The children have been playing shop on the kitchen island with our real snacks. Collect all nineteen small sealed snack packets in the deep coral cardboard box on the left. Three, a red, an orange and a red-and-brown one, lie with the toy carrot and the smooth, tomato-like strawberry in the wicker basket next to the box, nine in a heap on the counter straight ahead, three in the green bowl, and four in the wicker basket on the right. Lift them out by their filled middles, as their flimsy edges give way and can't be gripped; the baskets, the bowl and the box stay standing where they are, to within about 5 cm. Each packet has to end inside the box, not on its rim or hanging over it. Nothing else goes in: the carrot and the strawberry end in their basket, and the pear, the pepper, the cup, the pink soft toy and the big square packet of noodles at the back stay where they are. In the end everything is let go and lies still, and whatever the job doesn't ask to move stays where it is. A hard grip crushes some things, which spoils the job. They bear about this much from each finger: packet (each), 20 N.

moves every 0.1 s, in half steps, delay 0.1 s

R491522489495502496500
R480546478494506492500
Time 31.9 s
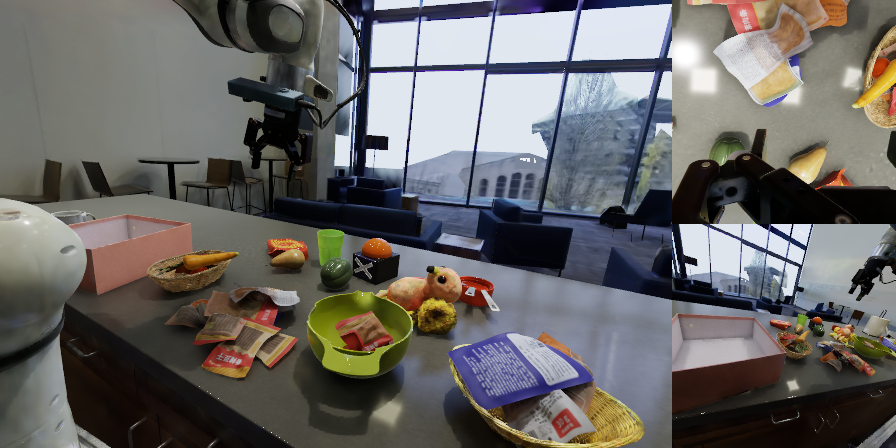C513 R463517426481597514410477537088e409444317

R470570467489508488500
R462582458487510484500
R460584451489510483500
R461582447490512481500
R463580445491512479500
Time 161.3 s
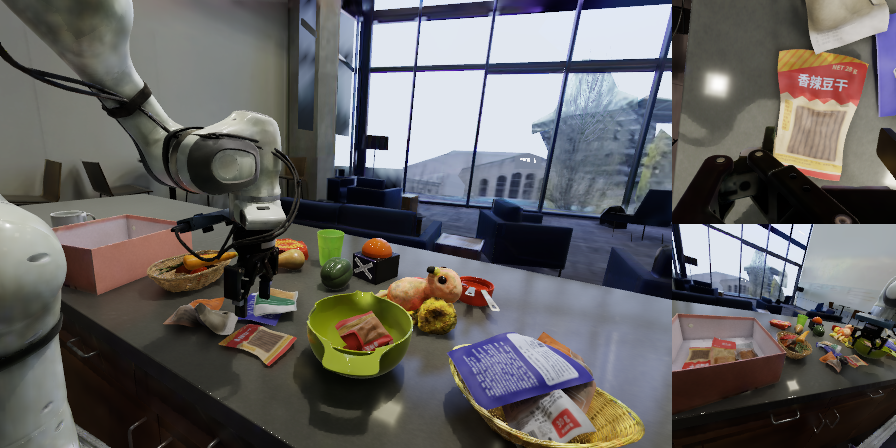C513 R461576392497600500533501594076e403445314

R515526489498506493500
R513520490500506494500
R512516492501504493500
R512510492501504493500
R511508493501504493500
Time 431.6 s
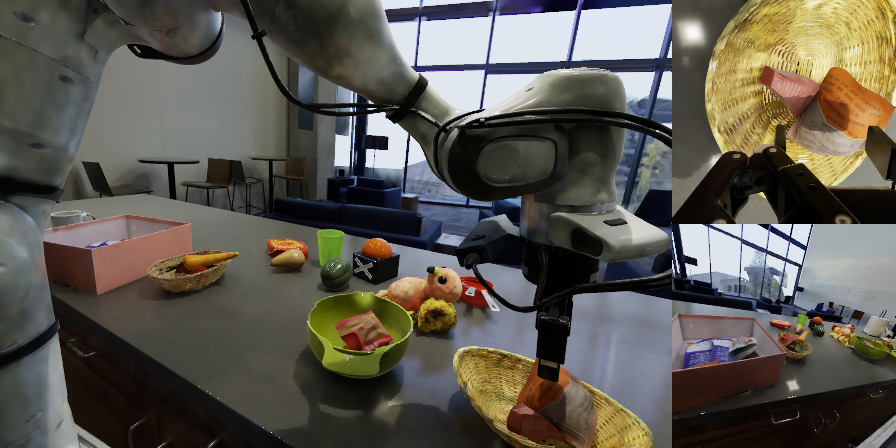C513 R570565345512599504550490586062e450457345

R499508502493444505500
R499510502493442505500
R502508501493442505500
R502508501495442503500
R502508501496442505500
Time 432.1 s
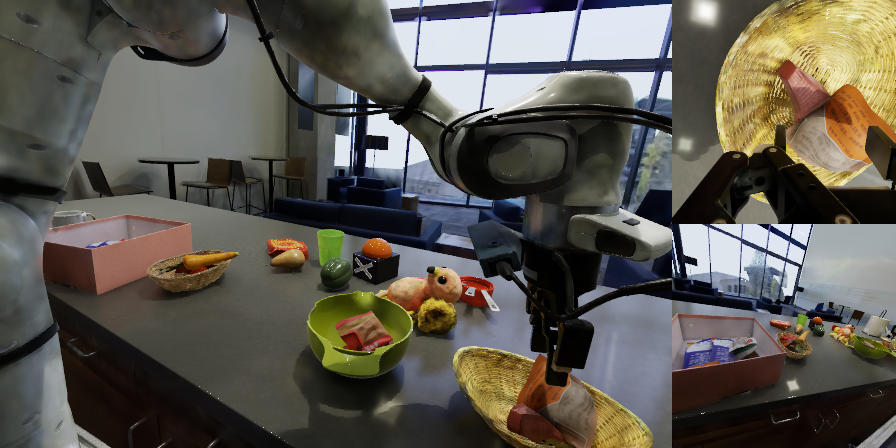C513 R569566344508600502520497598062e452458344

R500510503496442505500
R500510503496442505500
R502510504496442505500
R502510504498442506500
R502508504498442506500
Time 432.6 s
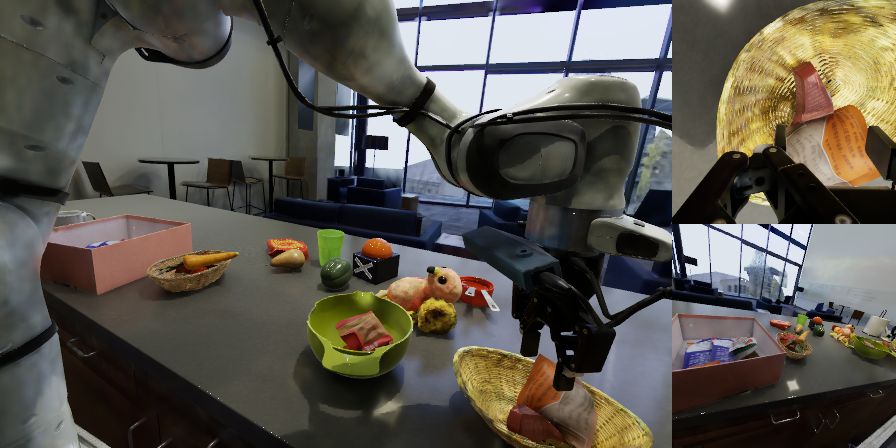C513 R568567344503600500487500599062e454459344

R503508503498442506500
R503516503499454504500
R505520504500466503500
R503524505502476501500
R503524505502482501500
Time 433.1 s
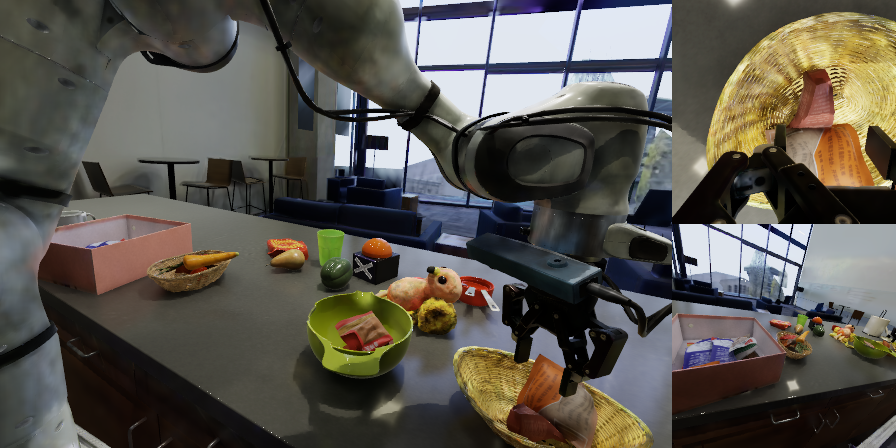C513 R567570343500600499465501594062e455460343

R503524505503484500500
R503522505501486498500
R505520507503486497500
R506514508503490497500
R509510508504490495500
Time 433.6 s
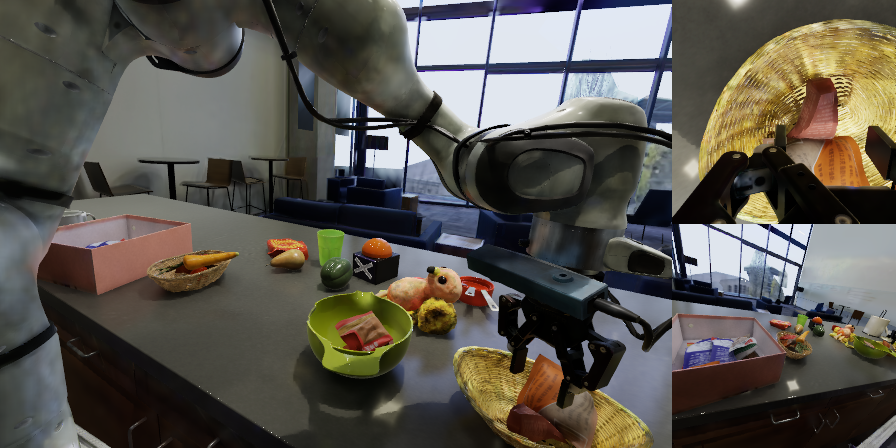C513 R566573342498600498460501592062e457461344

R509506508504492495500
R509504508504492495500
R509504508504494495500
R509504508504494495500
R509504508504494495500
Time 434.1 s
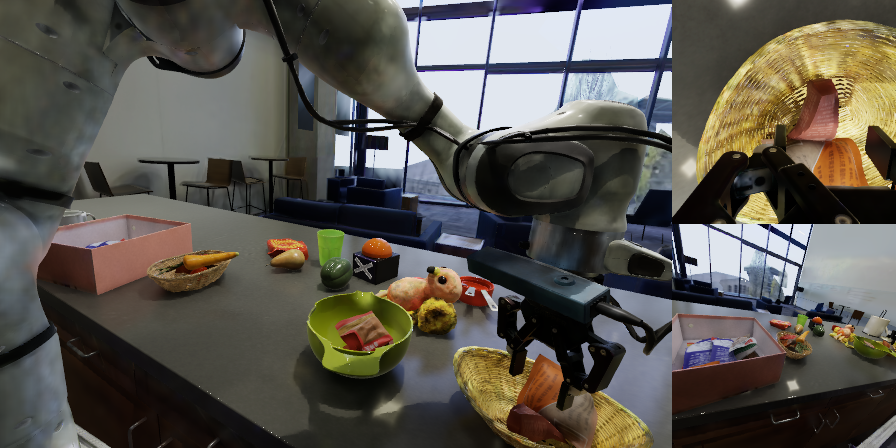C513 R567573342498600499458500591062e457462344

R505504507
R502502504
R499502504
R497502503
R497502503
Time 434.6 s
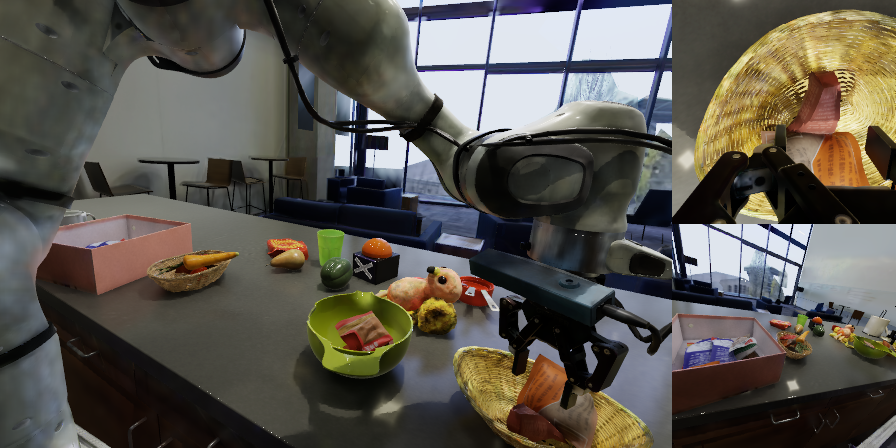C513 R568573343500600499456501590062e457462343

R496502502
R496502502
hold
hold
hold
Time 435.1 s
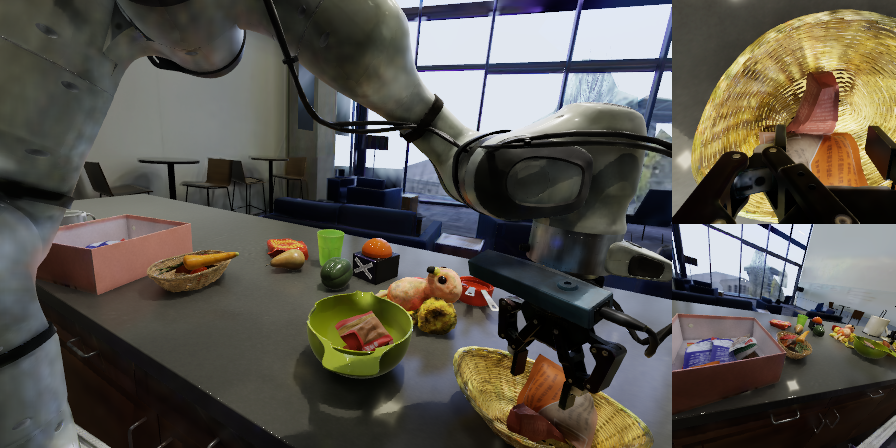C513 R568574343500600500457500590062e457462343

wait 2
R497504500
R494510500500502500500
R494514500
R493518502500504500500
R496520502
R497522503498506499500
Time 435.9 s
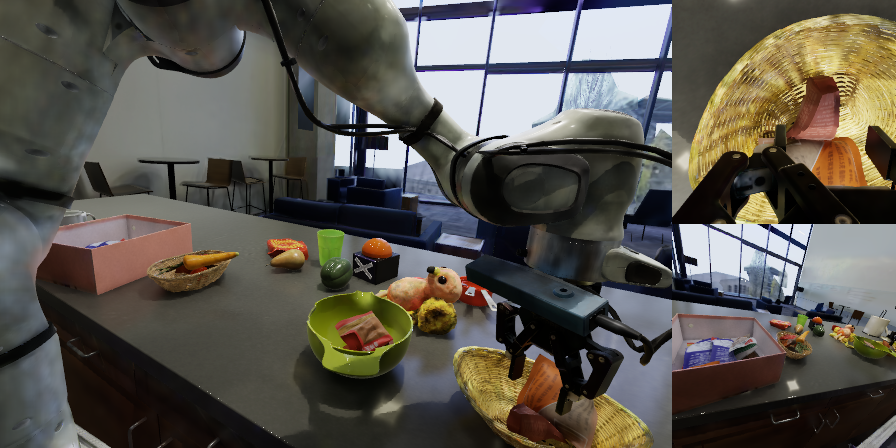C513 R567576343500600501458499591062e457462343

R497522503
R499524504497506500500
R499524504499506502500
R500524506499508502500
R502524504497508500500
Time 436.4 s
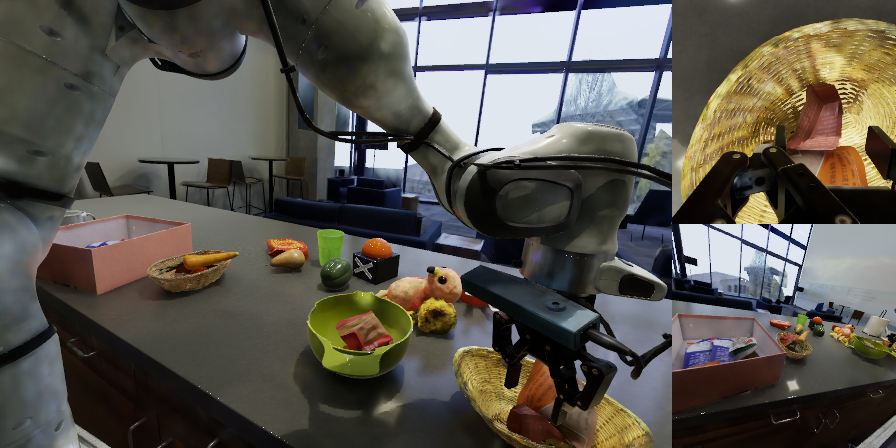C513 R566580343500600501459499591062e458462344

R502524504498508499500
R502518504498508499500
R502516504499506502500
R502516504499506502500
R503520505497506500500
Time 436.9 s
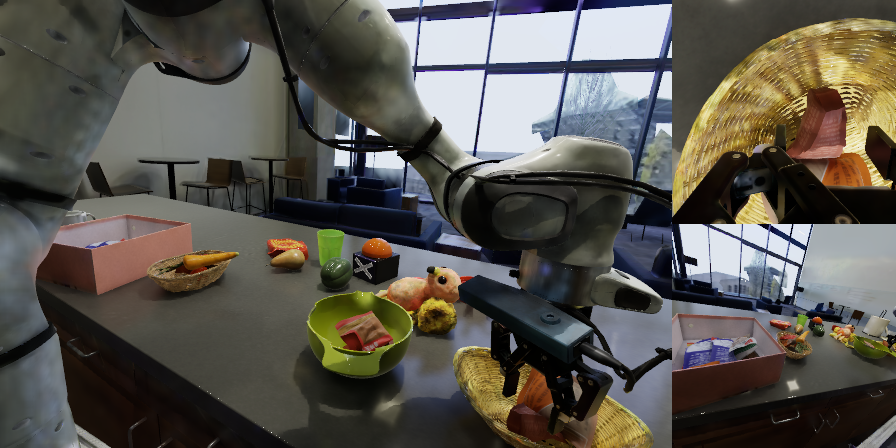C513 R566583343500600501460499592062e459463345

R505522504497506500500
R505524504497506500500
R503526503500506500500
R503524503500506500500
R503520503
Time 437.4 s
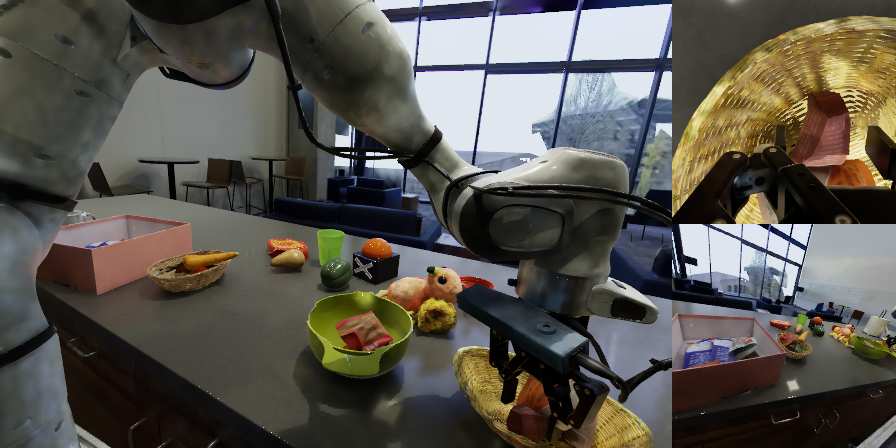C513 R566586343500600500461500592062e460465345

R503520503
R503520503
R504522501
R504518501
R504512501
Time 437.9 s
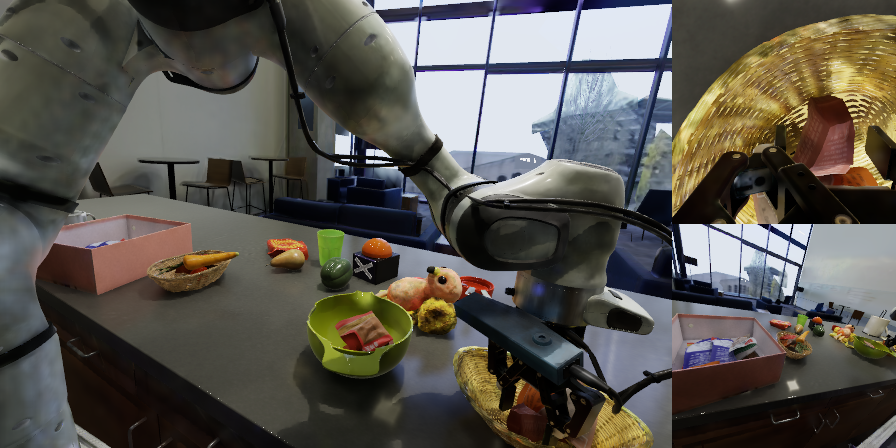C513 R566589343500600500461500592062e461466346

R504508501
R504504501
R504502501
R504502501
R504500501
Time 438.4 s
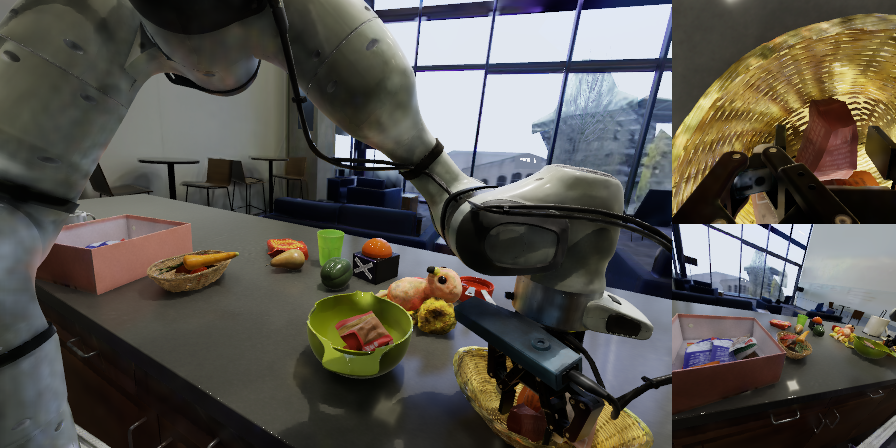C513 R566590343500600501462499592062e462466346

R504500501
R504500501
R504500501
R504500501
hold
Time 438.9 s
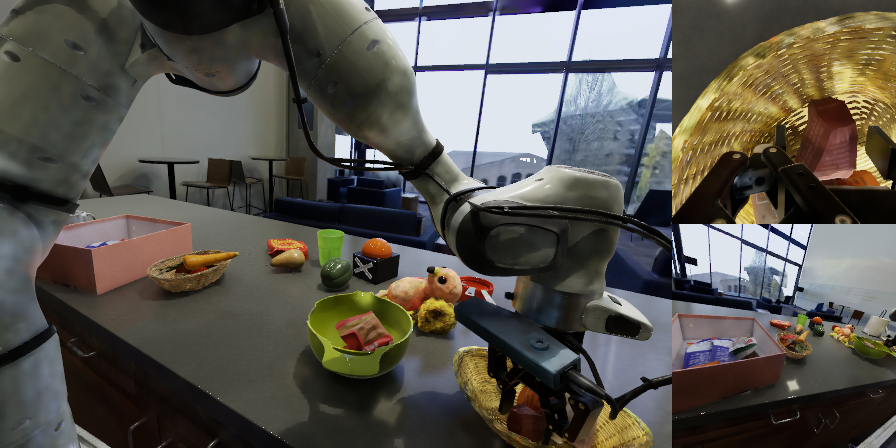C513 R566590343500600500463500593062e462466346

hold
hold
hold
R498498499499500502490
R498498499499500502490
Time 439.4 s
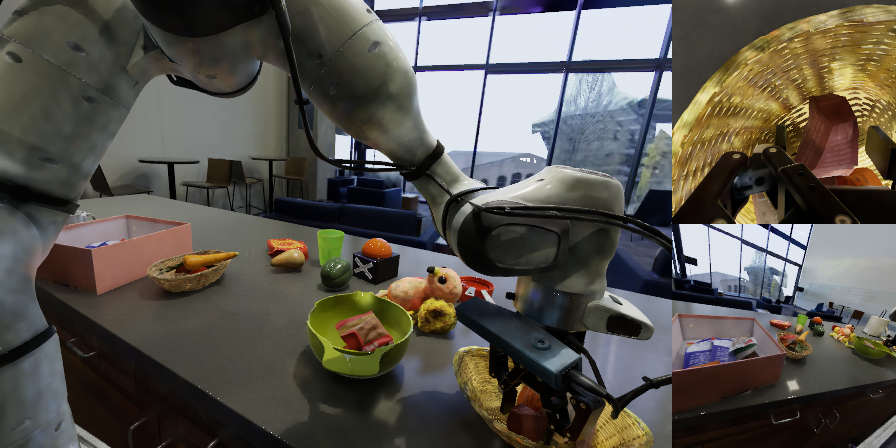C513 R566590343500600500463500593060e462467346

R498498499499500502492
hold
R496498499
R496498499
R496498499
R497498497
hold
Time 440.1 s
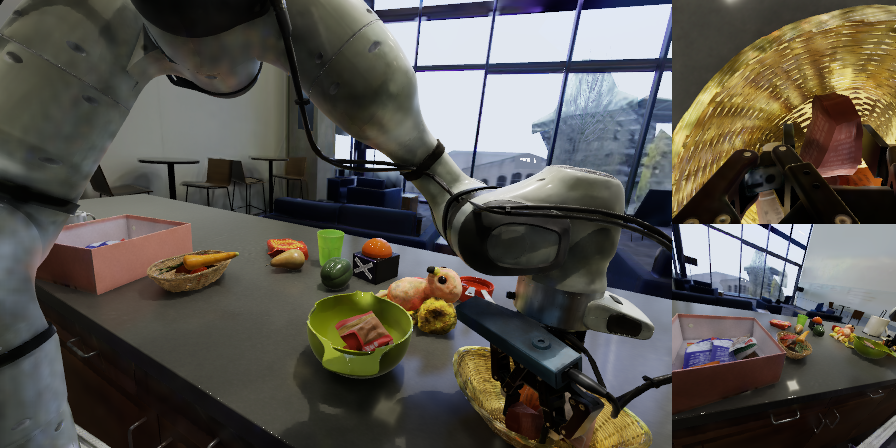C513 R566590344500600500463500593052e462467346

hold
hold
hold
R500500497498500499506
R500500497498500499506
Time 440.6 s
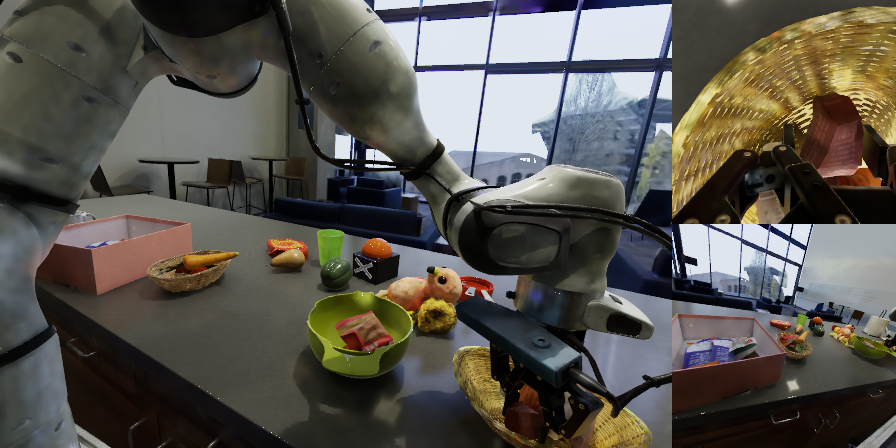C513 R566590343499600500463500593053e462467346

R498500499500500500505
hold
R500500500500500500493
R500500500500500500493
R500500500500500500494
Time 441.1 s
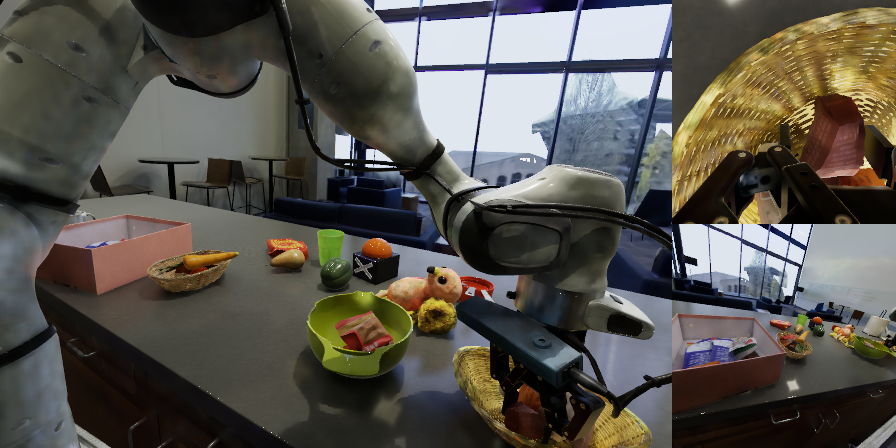C513 R566590343499600500463500593051e462467346

hold
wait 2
R499500502500500500505
R499500502500500500505
R499500502500500500505
hold
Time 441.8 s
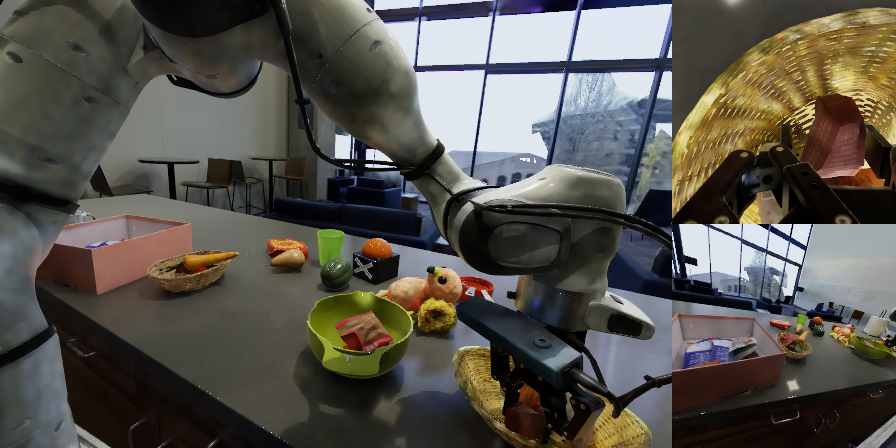C513 R566590343499600500463500593056e462467346

R499500502500500500494
R499500502500500500494
R500500500500500500495
hold
hold
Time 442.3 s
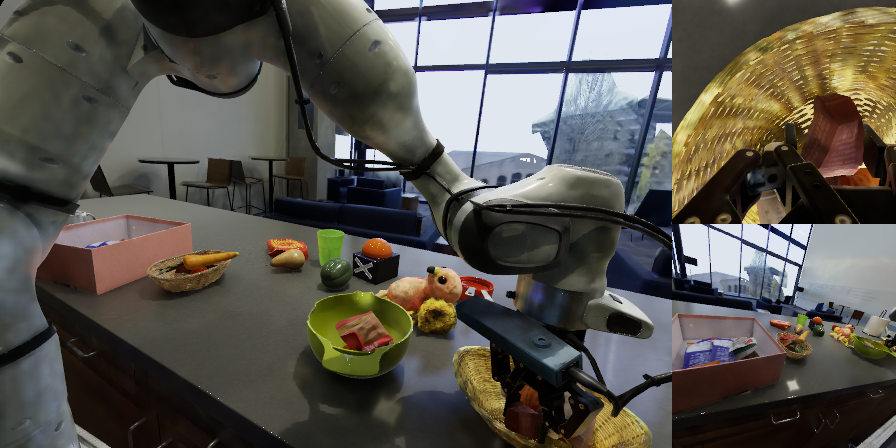C513 R566590343499600500463500593049e462467346

hold
R500500500500500500505
R499502502500500500505
R499500502
hold
R498500499500500500494
R498502499500500500494
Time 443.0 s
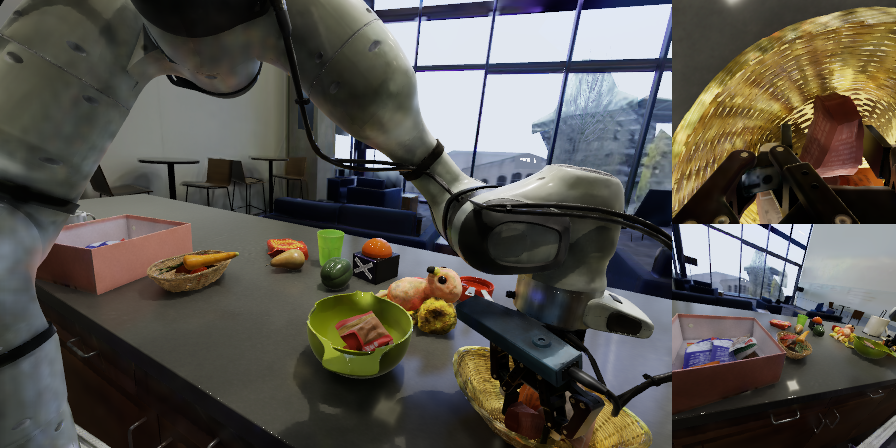C513 R566590343499600500463500593054e462467346

R498502499500500500495
hold
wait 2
R498500499500500500505
R500500500501500498505
R500500500501500498505
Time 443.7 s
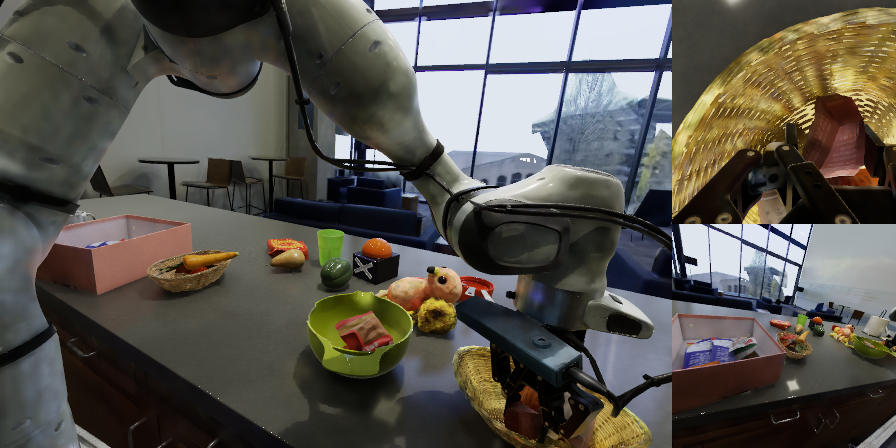C513 R566590343499600500463500593052e462467346

hold
R500500500501500498494
R500498500501500498494
R502498501501500498495
hold
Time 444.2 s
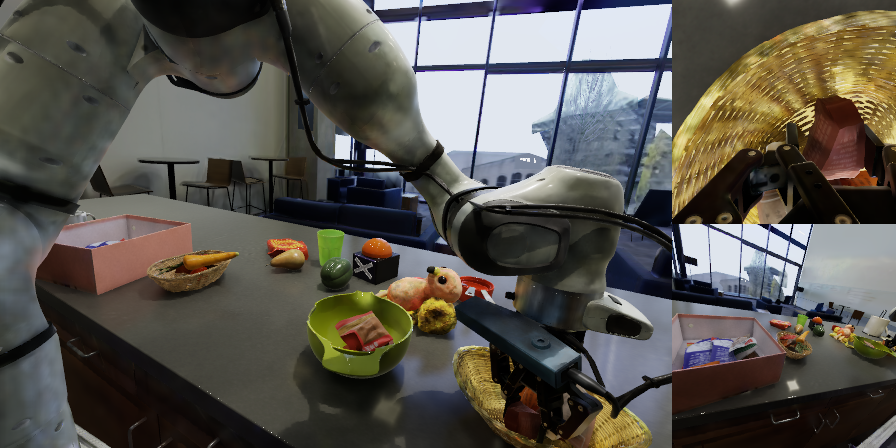C513 R566590343499600500463500593047e462467346

hold
hold
hold
hold
R499498502500500500505
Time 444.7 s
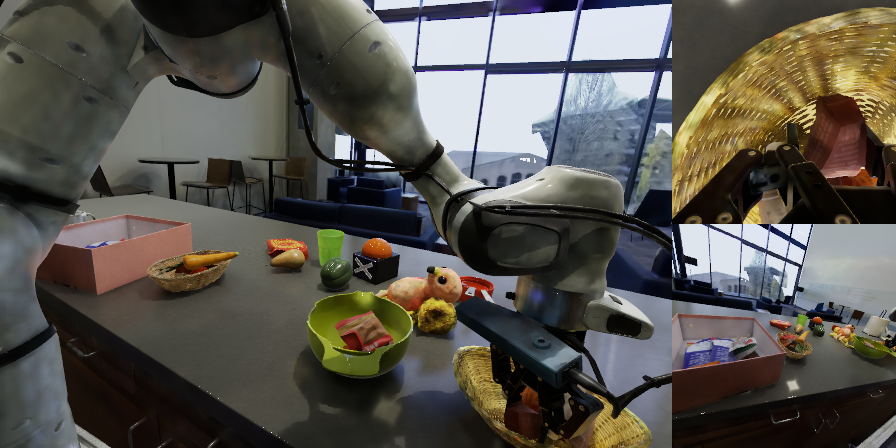C513 R566590343500600499463500593047e462467346

R499500502500500500505
R499498502500500500505
hold
R499498502500500500494
R499500502500500500494
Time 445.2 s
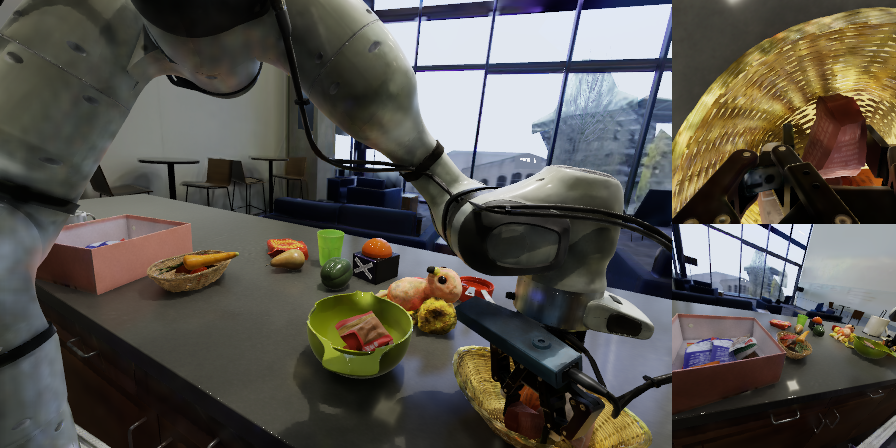C513 R566590343500600499463500593051e462467346

R499500502500500500495
hold
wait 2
R499500502500500500505
R499500502500500500505
R500500500500500500505
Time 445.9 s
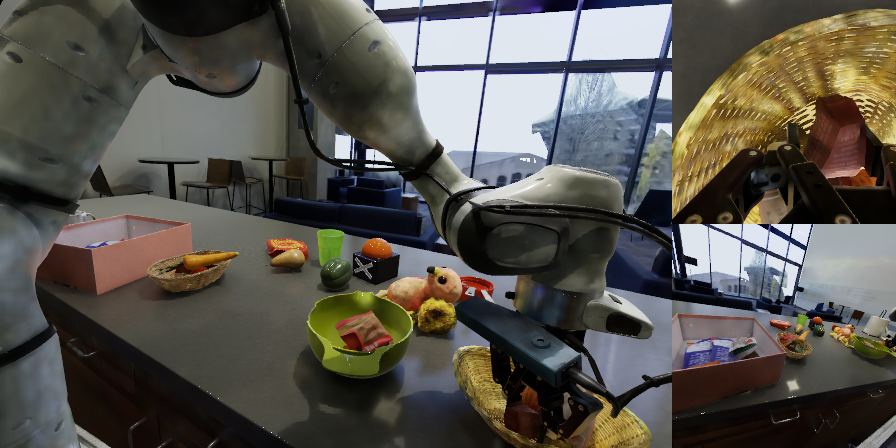C513 R566590343500600500463500593050e462467346

hold
R500500500500500500494
R500500500500500500494
R500500500500500500495
hold
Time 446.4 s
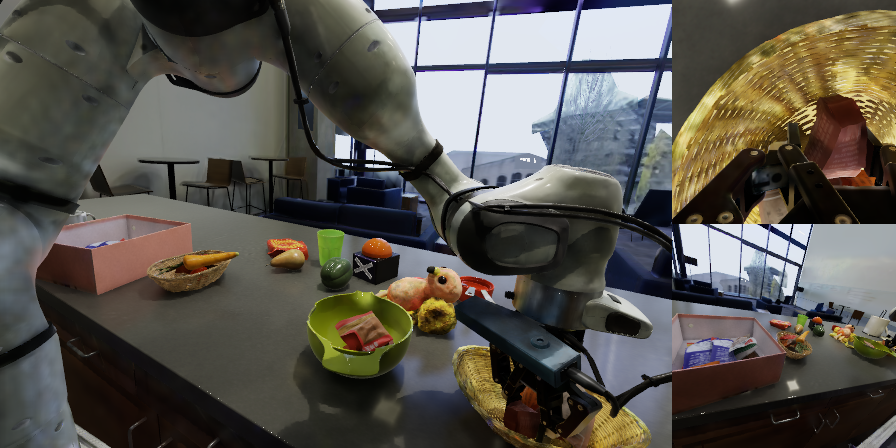C513 R566590343500600500463500593045e462467346

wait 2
R500500500500500500505
R500500500500500500505
R500500500500500500505
hold
R500500500500500500494
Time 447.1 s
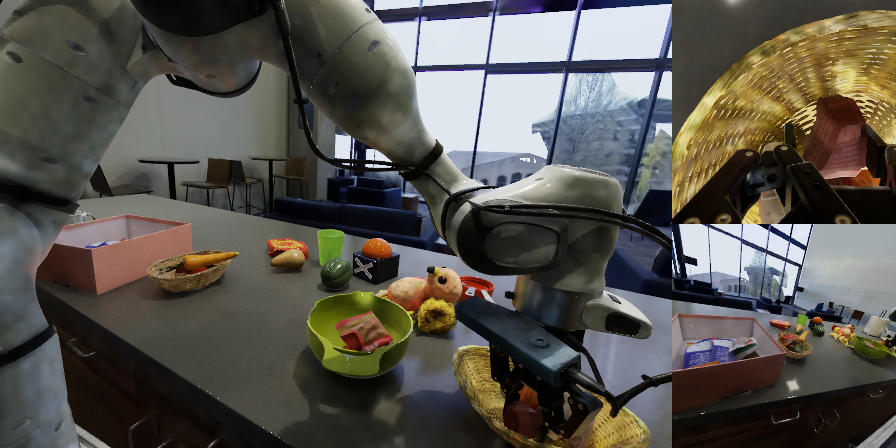C513 R566590343500600500463500593050e462467346

R500500500500500500494
R500500500500500500495
hold
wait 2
R500500500500500500506
R500500500500500500506
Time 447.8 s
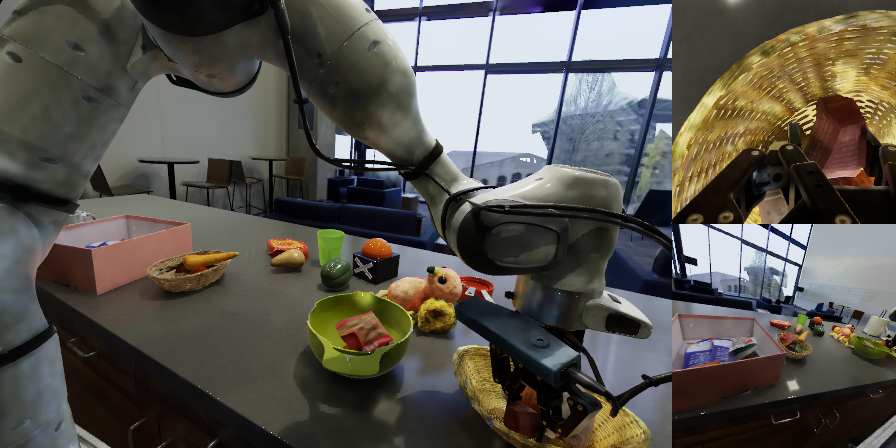C513 R566590343500600500463500593045e462467346

R500500500500500500505
hold
R500500500500500500493
R500500500500500500493
R500500500500500500495
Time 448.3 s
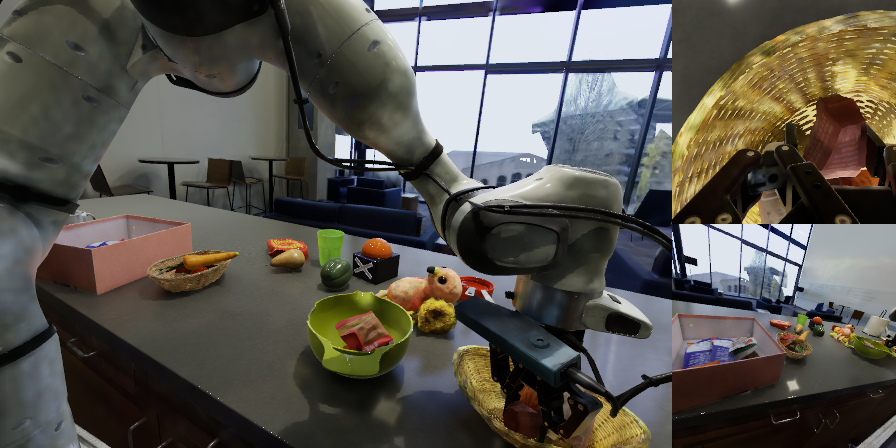C513 R566590343500600500463500593044e462467346

hold
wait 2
R500500500500500500506
R500500500500500500506
R500500500500500500505
hold
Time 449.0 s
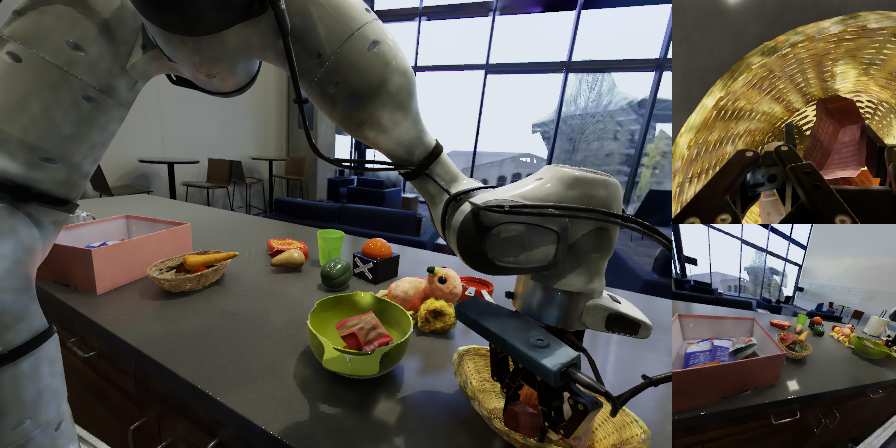C513 R566590343500600500463500593050e462466346

R500500500500500500493
R500500500500500500493
R500500500500500500494
hold
hold
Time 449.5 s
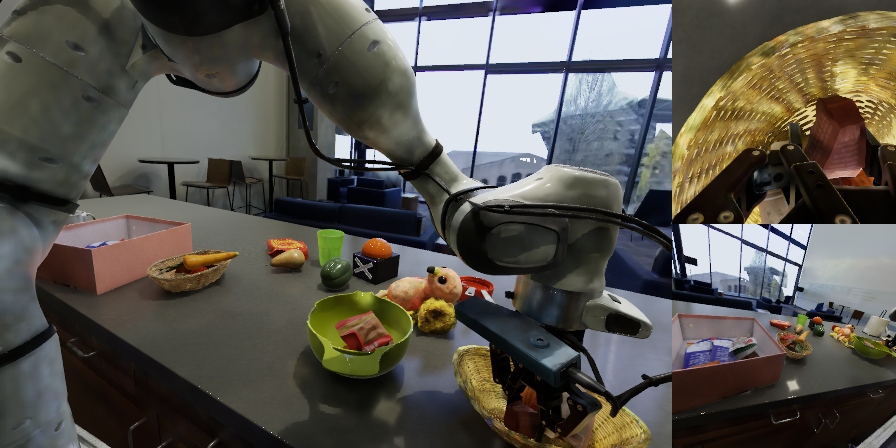C513 R566590343500600500463500593043e461466346

hold
R494476498
R488452495
R487410494
R485378493
R484354491
R485344493
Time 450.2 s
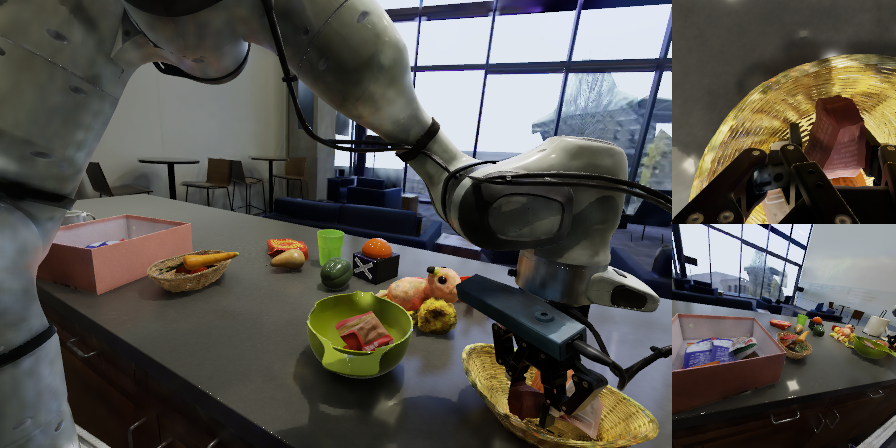C513 R566577344501600501462500593043e457462344

R488386493
R492432491
R496474489493500505500
R499498489493500505500
R502504488493500505500
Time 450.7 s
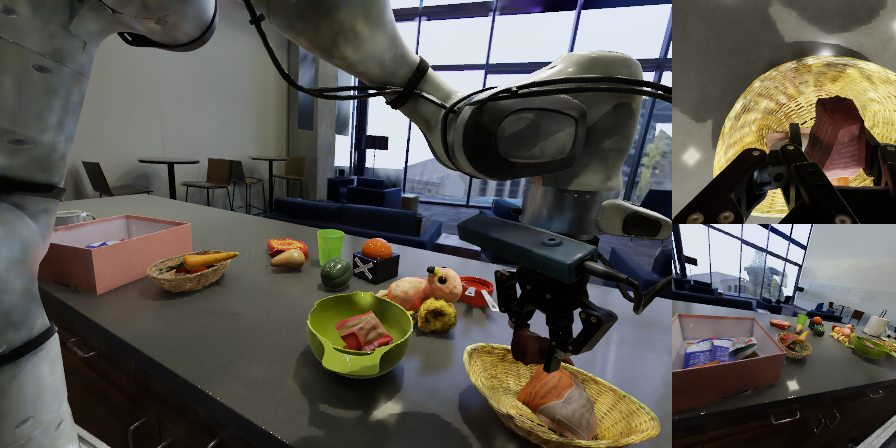C513 R564562344502600503462498593043e450456340

R502502488493500505500
R505502491493500505500
R508498494
R510496498
R510496498
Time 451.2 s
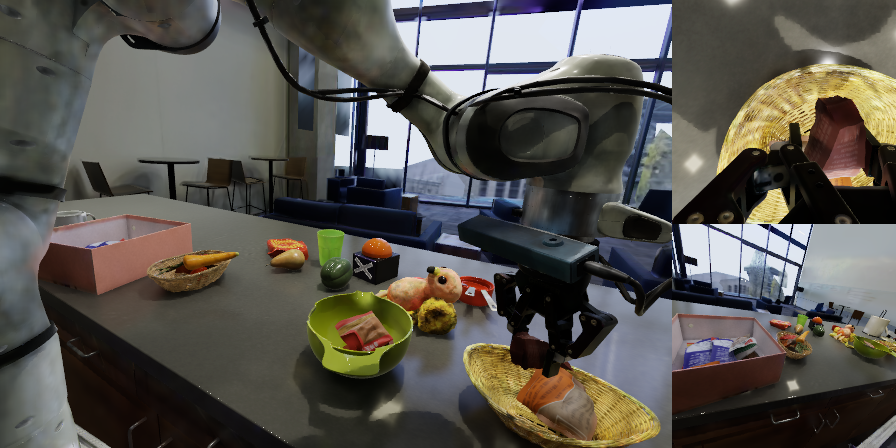C513 R563563343499600500462500593043e451456341

R506498500
hold
hold
hold
hold
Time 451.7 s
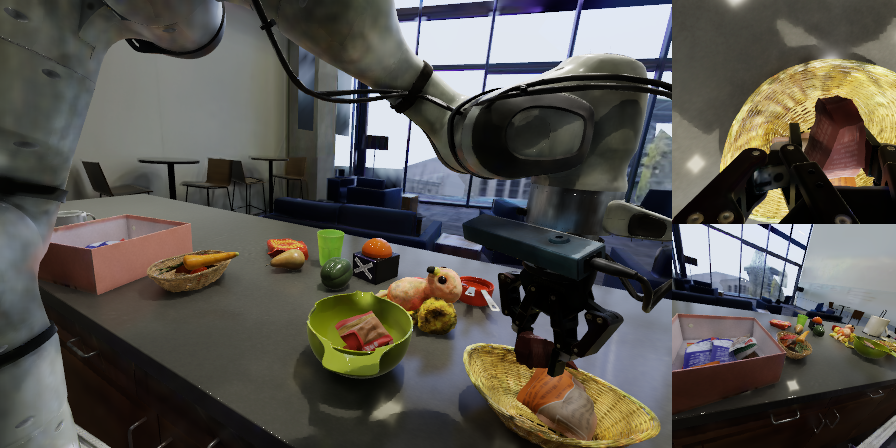C513 R564563343499600499462500593043e450456341

R482478509
R466458516500496500500
R443444528500494500500
R423438539501492498500
R404442542501490498500
R416460531504492498500
R409476531506492500500
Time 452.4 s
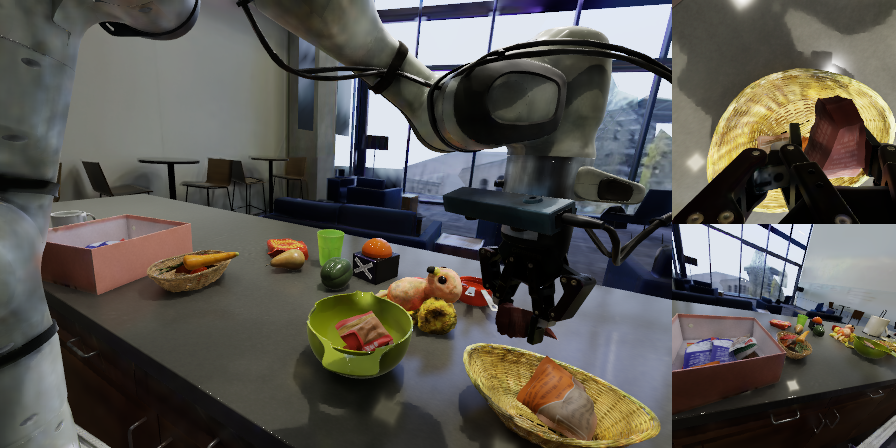C513 R557553348499600496458503591043e443452339

R402490533504492501500
R394496539503492500500
R408496538503492500500
R406496544504492498500
R403496544505490497500
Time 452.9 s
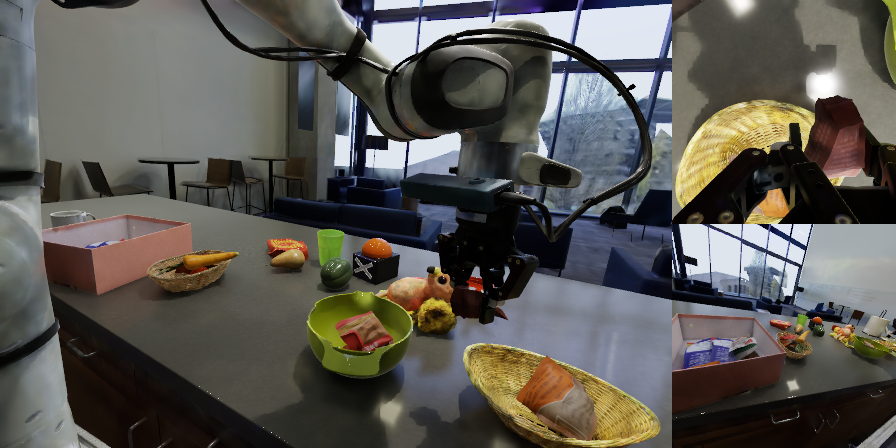C513 R543552354497600495455503589043e433448334

R395498548505490497500
R411498540505492497500
R410498542505492494500
R407500542505490494500
R400500547505490494500
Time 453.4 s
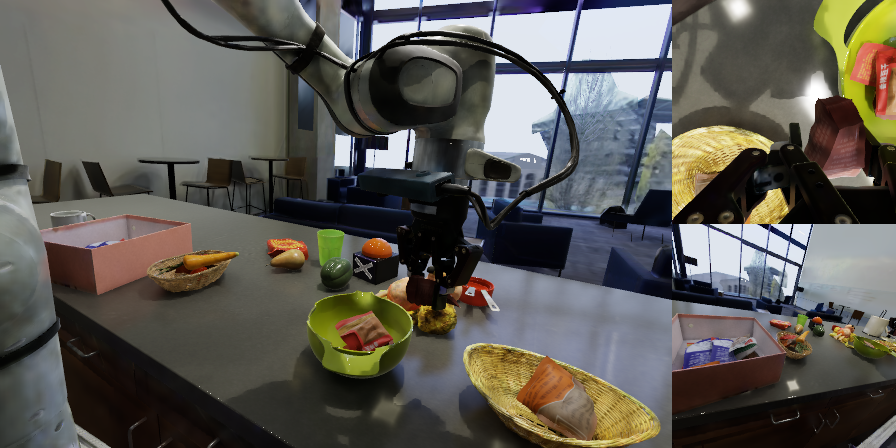C513 R529551360496600494451503587043e425445328

R416500541505490494500
R413500542505490494500
R410500542505490494500
R402500546505490494500
R417500540505492494500
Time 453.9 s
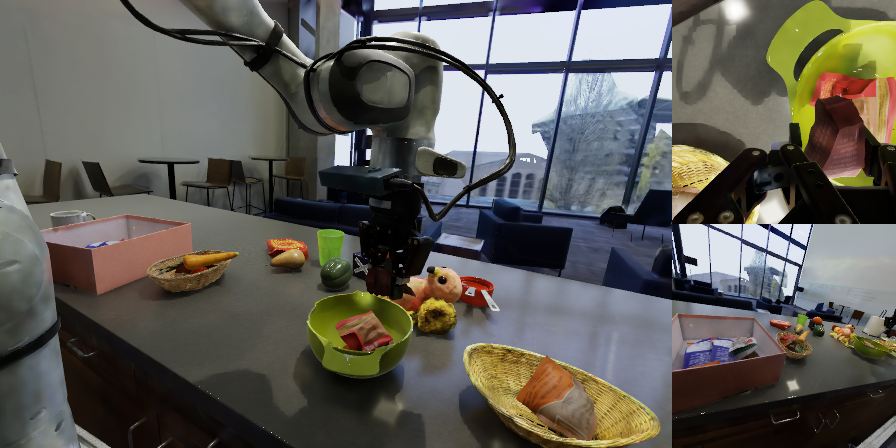C513 R515552368496600494446503584043e417444322

R415498539505492494500
R411500538505490494500
R403500541504490495500
R416500534504490495500
R414500535504490495500
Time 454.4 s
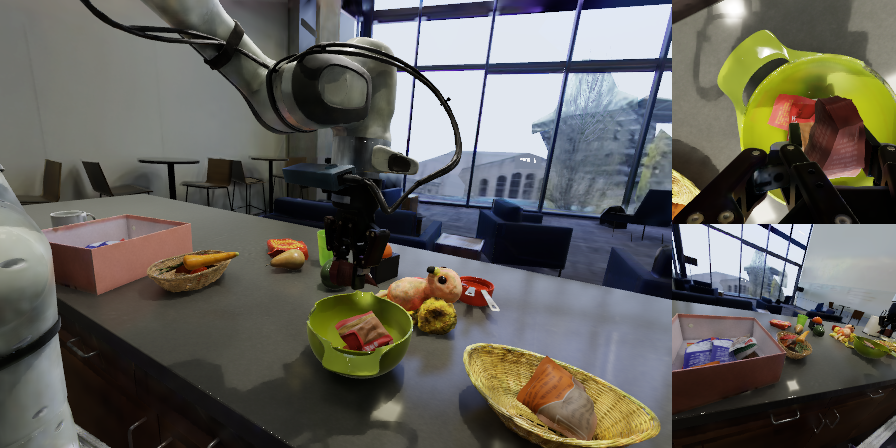C513 R502551375496600493442503582043e410444317

R411500535504490495500
R400500539503490497500
R413500532503492497500
R411498532503492497500
R408498532503492500500
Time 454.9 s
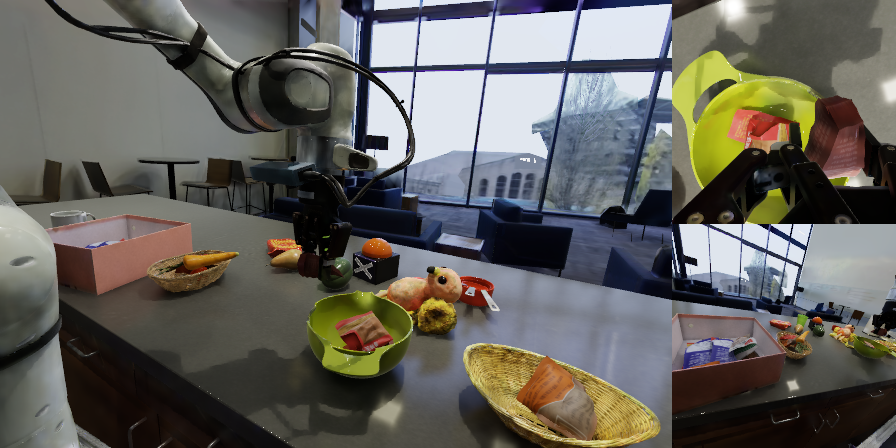C513 R489551382498600493438504579043e405445313

R400500536503490500500
R412500530504492501500
R409500534504494501500
R402500536506494502500
R394502542506492502500
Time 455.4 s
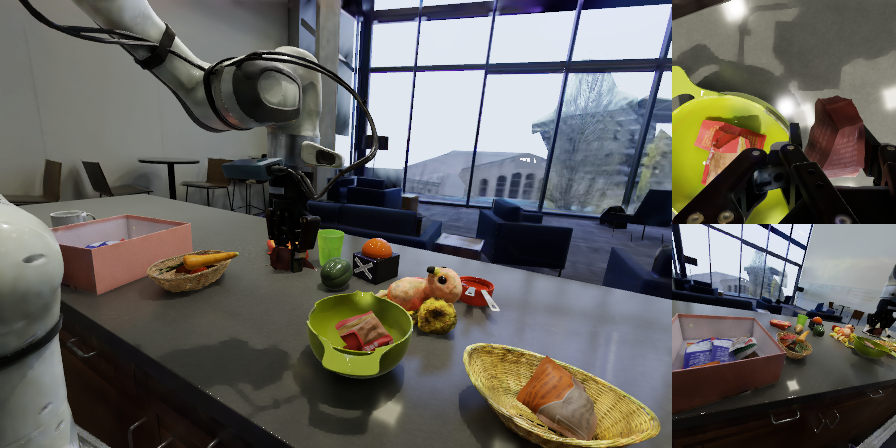C513 R476551388499600491434506575043e402445310

R409502534506494502500
R408502532506494502500
R405502532505494504500
R395502538505492504500
R410502529505494504500
